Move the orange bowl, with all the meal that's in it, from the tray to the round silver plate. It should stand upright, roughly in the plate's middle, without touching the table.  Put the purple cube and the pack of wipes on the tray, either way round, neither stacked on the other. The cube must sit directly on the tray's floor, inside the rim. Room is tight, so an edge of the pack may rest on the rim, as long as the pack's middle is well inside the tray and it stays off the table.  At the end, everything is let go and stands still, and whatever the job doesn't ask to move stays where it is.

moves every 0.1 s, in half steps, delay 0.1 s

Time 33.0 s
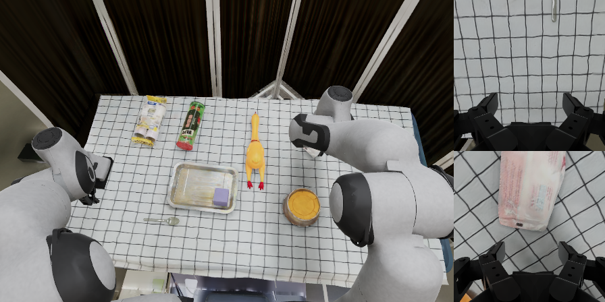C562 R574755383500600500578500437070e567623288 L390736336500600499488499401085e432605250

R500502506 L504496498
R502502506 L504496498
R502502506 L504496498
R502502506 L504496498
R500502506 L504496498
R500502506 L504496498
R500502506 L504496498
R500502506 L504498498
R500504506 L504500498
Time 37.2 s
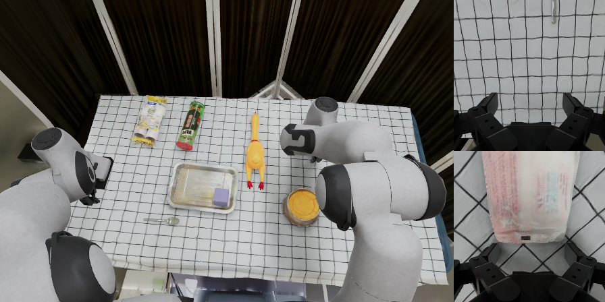C562 R571771386501600500565499424085e564633297 L391735336500600500488500401085e433605249

R506504508
R506504508
R504504508
R506504508
R506506508
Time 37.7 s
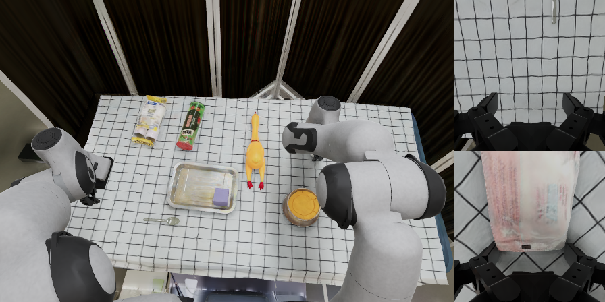C562 R573771388501600501565500424085e565634298 L391735336500600500488500401085e433605249

R504506504
R502506500
R500506500
R500506498
R500506498
R500506498
R500506498
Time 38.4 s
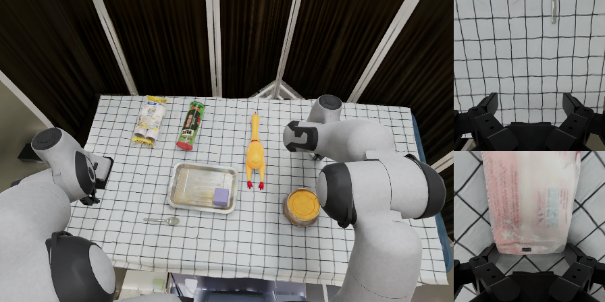C562 R574771389501600501565500424085e566634298 L391735336500600500488500401085e433605249

R500504498
R500504498
R500504498
R500504498
R500504498
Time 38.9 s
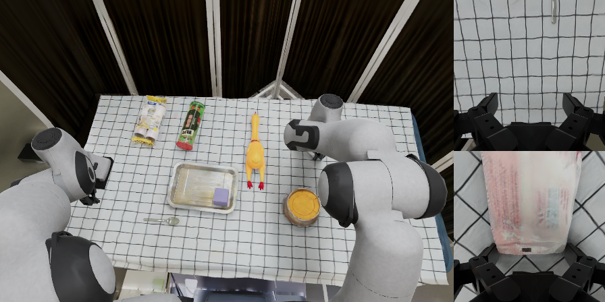C562 R574771389500600500565500424085e566634299 L391735336500600500488500401085e433605249

R500504498
R500506498
R500506498
R500506498
R500506498
R500506498500500498485
R500506498500500498485
R500506498500500498487
R500506496500500498488
R500506496500500498488
R500506496
R500506496
R500506496
R500506496
R500486496
R500464496
R500432496
R500400496
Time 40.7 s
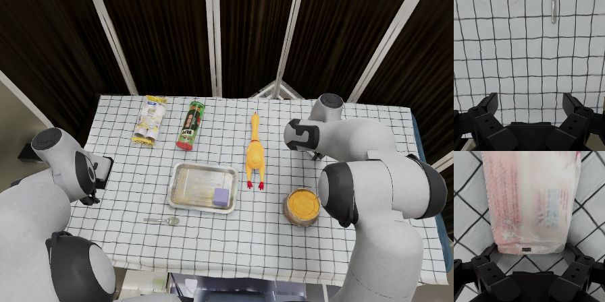C562 R574770389499600499565500424081e566633298 L391735336500600500488500401085e433605249

R500388498
R502388496
R504412494
R503436490
R505456486
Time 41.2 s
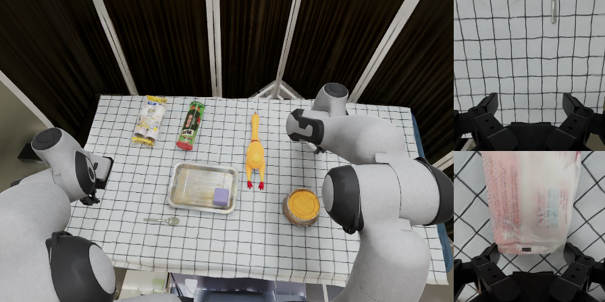C562 R573759390499600499565500424081e566630294 L391735336500600500488500401085e433605249

R505466486
R505468486
R505466486
R503468486
R501472488
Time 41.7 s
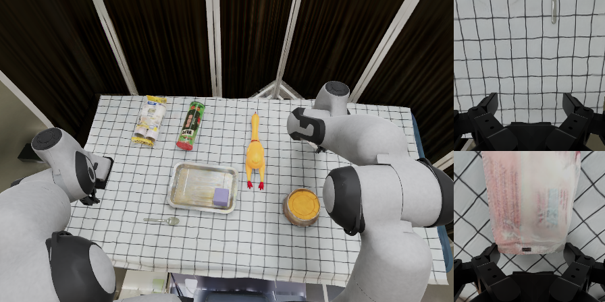C562 R574757390499600499565500424081e566628293 L391735336500600500488500401085e433605249

R499480490
R498492494
R498502498
R498506500
R498508504
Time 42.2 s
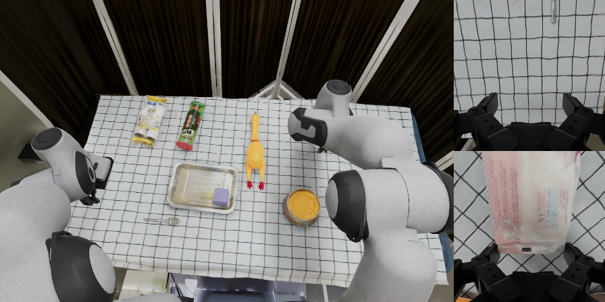C562 R574754388500600500565499424081e566625290 L391735336500600500488500401085e433605249

R500506506
R500504508
R502504508
R502504508
R500504508
R500504508
R500504508
R490482507
R480458505
R448430495502504502490
R417408483500508502490
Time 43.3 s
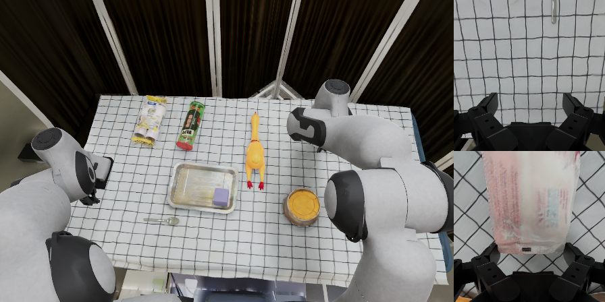C562 R572752389501600501565500424081e565625289 L391735336500600500488500401085e433605249

R400416470500514502490
R394436462500516502490
R397460454500518502490
R429480454498514502490
R435490454498516502490
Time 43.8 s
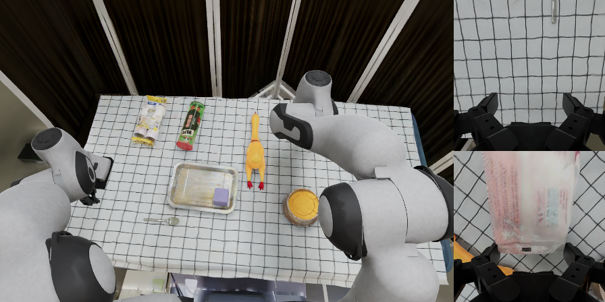C562 R552742388500600503557502418081e560620284 L391735336500600500488500401085e433605249

R435490458500518502490
R424490460502520502490
R436488466504514502490
R430488466504516502490
R426486464504518502490
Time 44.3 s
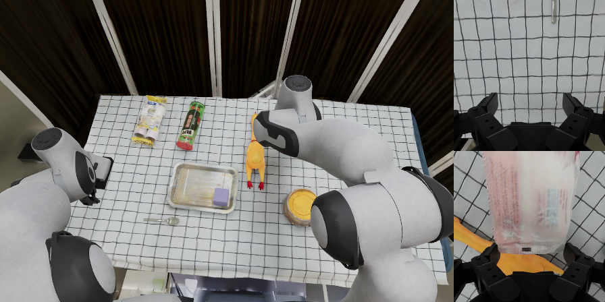C562 R539742384500600503548503413081e556619282 L391735336500600500488500401085e433605249

R418486463506520502490
R436488468504514502490
R432488466504514502490
R430488466504518502490
R422488467506520502490
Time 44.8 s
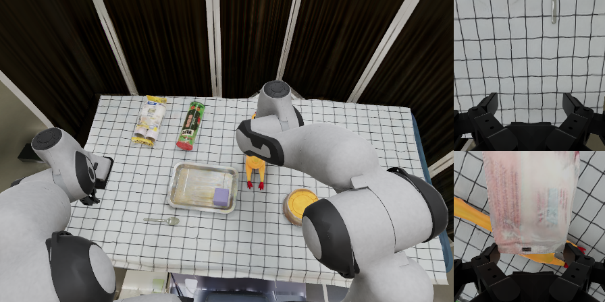C562 R525742381500600505538505408081e551619280 L391735336500600500488500401085e433605249

R438488468504516502490
R434488468504516502490
R432490468504516500490
R422490469504520500490
R438490472504514502490
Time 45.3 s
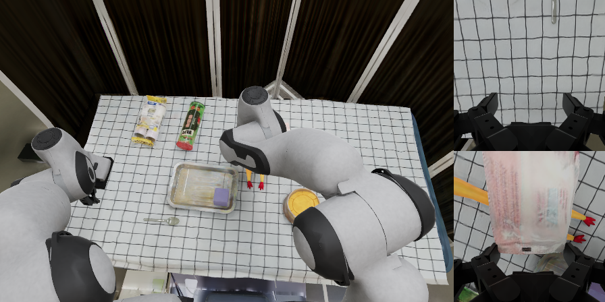C562 R510742377501600508528507404081e547619278 L391735336500600500488500401085e433605249

R432490474504516502490
R430492476504518502490
R420492477504520500490
R435492484502514500490
R429494486502516500490
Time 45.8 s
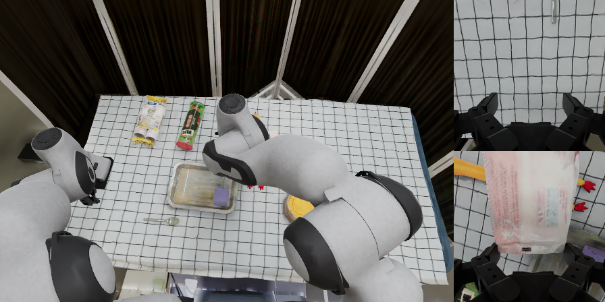C562 R495741372501599510518510402081e543619277 L391735336500600500488500401085e433605249

R427498488502518500490
R419502487502520498490
R435502488500516498490
R433504486500516498490
R429502488500518496490
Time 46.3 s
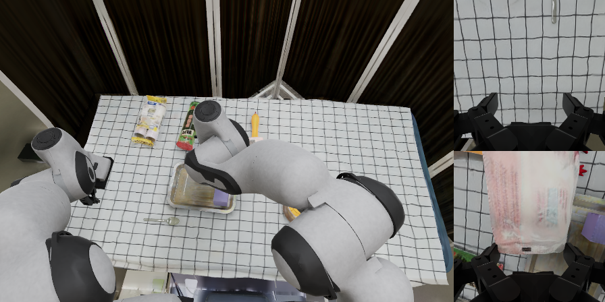C562 R481741369501599513507513401081e537621276 L391735336500600500488500401085e433605249

R423500486500520496490
R437500490500516496490
R435502490500516496490
R431504490500518496490
R423506490502520496490
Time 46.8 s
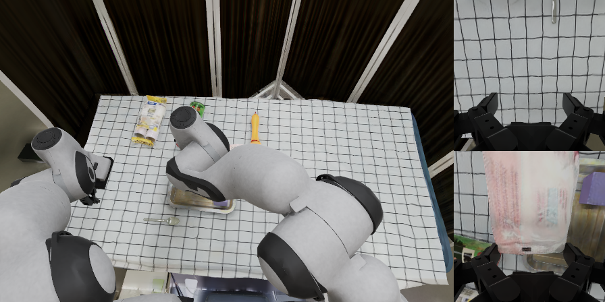C562 R467741366503599514497514401081e531624276 L391735336500600500488500401085e433605249

R440504494500516496490
R444526493500514494490
R450546495500514494490
R462546498500512494490
R474566502498510494490
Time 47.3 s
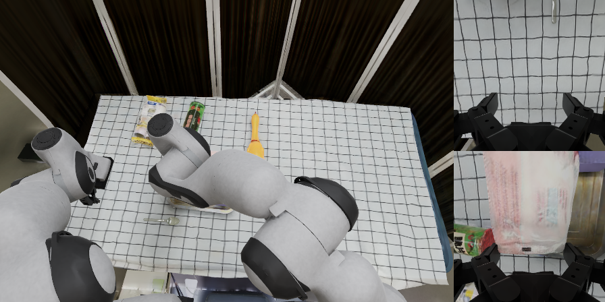C562 R454745363505599515488516402081e524629277 L391735336500600500488500401085e433605249

R486574505498506496490
R496564508
R501562510
R501554510
R498548508
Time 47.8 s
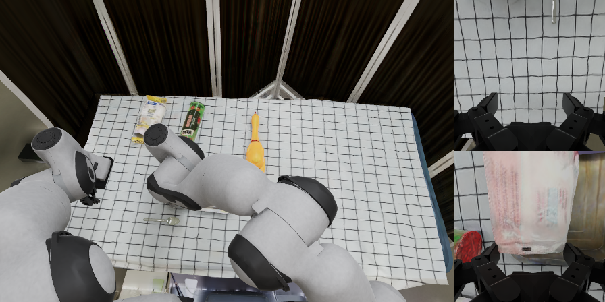C562 R453758363507599514486515402081e519636280 L391735336500600500488500401085e433605249

R498542506
R498534506
R498528506
R498522506
R498520506
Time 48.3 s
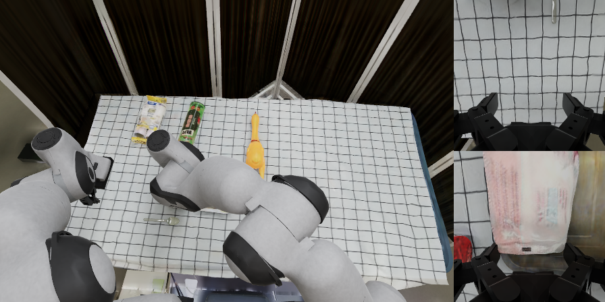C562 R453764363507599514486515402081e518639282 L391735336500600500488500401085e433605249

R500518506
R500520506
R500516506
R500512504
R500506504
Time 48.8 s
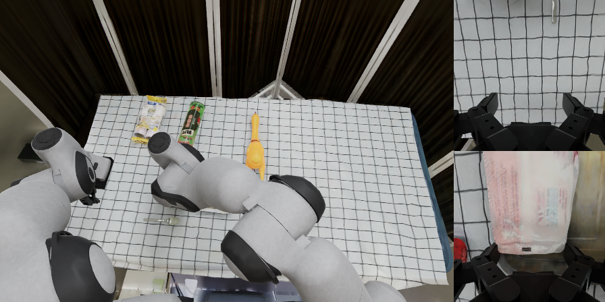C562 R453767363507599514486515402081e517641283 L391735336500600500488500401085e433605249

R500502504
R500500504
R500502504
R500502504
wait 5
R502502500500500500514
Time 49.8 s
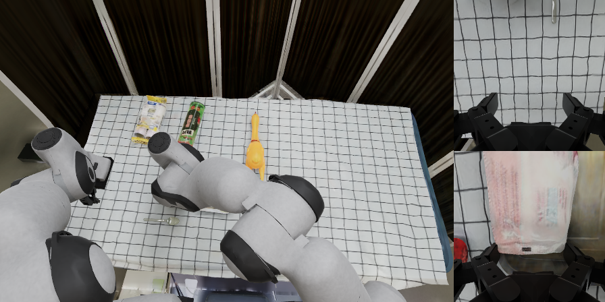C562 R453768364507599514486515402081e516642283 L391735336500600500488500401085e433605249

hold
hold
hold
hold
hold
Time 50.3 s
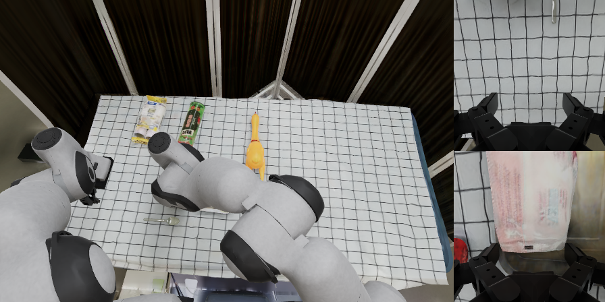C562 R453768364507599515486516402085e517641283 L391735336500600500488500401085e433605249

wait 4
R498494498
R496486498
R494478496
R492472496
R492452496496500502500
R492434492492500502500
R493404490484502505500
R493378486478500507500
R493368486475500510500
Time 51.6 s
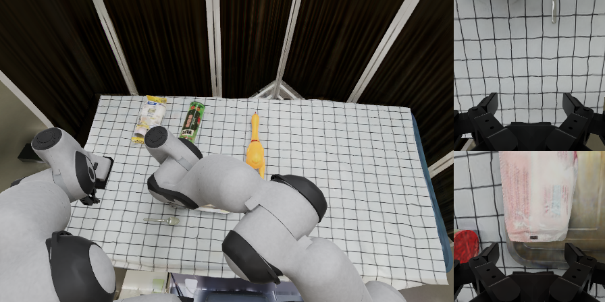C562 R451758366506599513484514402085e519639283 L391735336500600500488500401085e433605249

R493368484475498512500
R495394482477496509500
R495422478481496509500
R495456476484496507500
R494478474486496505500
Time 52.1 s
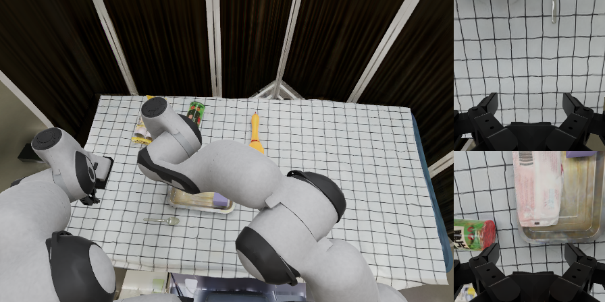C562 R450740367502600505482505402085e524633282 L391735336500600500488500401085e433605249

R494490474488496505500
R494492474488494505500
R495490478490494505500
R495490478490496505500
R497490484492496504500
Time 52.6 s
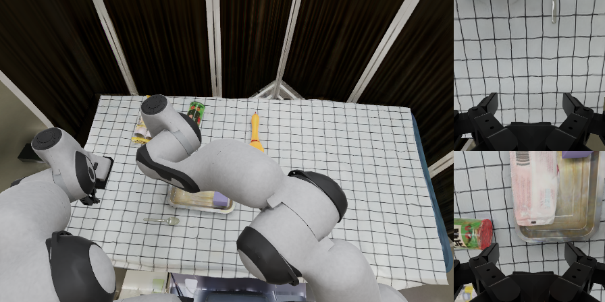C562 R450740365501600502483502401085e524633282 L391735336500600500488500401085e433605249

R499490488
R502490494
R502494496
R502498496
hold
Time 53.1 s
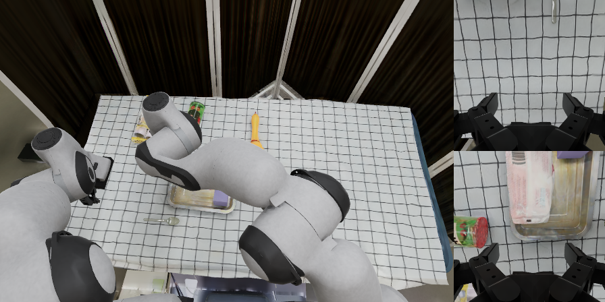C562 R449738364500600500485500401085e525632282 L391735336500600500488500401085e433605249

R502504498
R504504498
R504504498
R502502498
R502502500
hold
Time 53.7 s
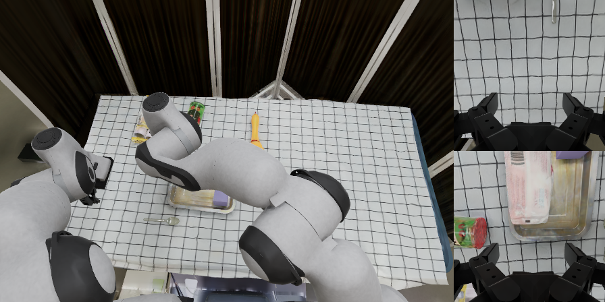C562 R450739364500600499485499401085e525632282 L391735336500600500488500401085e433605249

hold
hold
hold
hold
hold
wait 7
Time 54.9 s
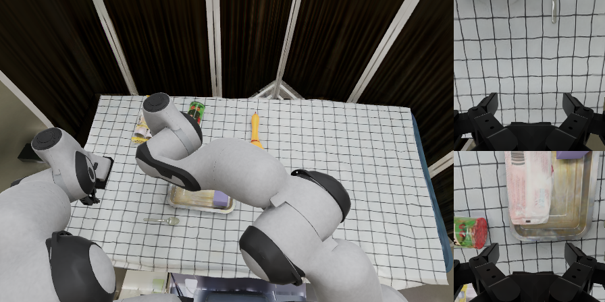C562 R450739364500600500485500401085e525632282 L391735336500600500488500401085e433605249

done
